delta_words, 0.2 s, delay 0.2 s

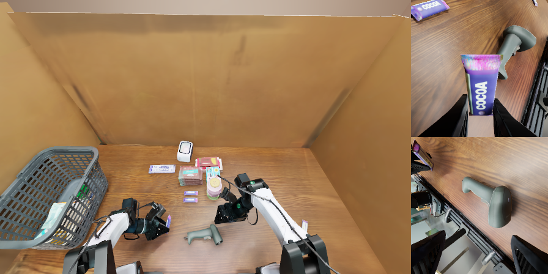R 84 750 242, -55 81 -21, 76 59 28, 74. L -176 823 237, 75 65 15, 56 -50 -66, 25. Camera 913, 1 71 71, 100 -1 0

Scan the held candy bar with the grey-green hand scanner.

R left 43 down 35 near 9 tipaway 19 ccw 41 tipright 13 open 1 L right 1 up 9 away 3 tipaway 3 tipright 2 close 6
